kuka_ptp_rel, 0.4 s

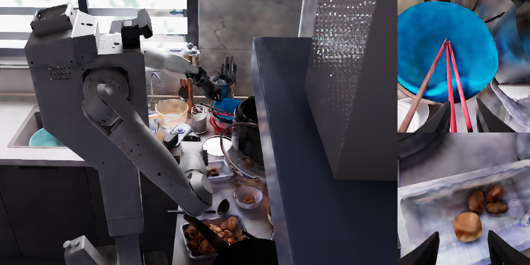R joints -47 -33 96 111 -47 -52 -13, 358 103 87, 23 41 -88, 97 -19 16, 51. L joints -11 72 -10 -117 113 19 -53, 500 442 236, 56 13 -82, 41 -90 13, 25. Camera 150 -1466 1356, 11 82 -56, 99 -13 0

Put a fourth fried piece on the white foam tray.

R: PTP_REL {A1 -3.34, A2 -5.54, A3 0.69, A4 7.14, A5 -3.83, A6 -1.31, A7 -1.43}
R: GRIP(52.9)
L: GRIP(26.1)
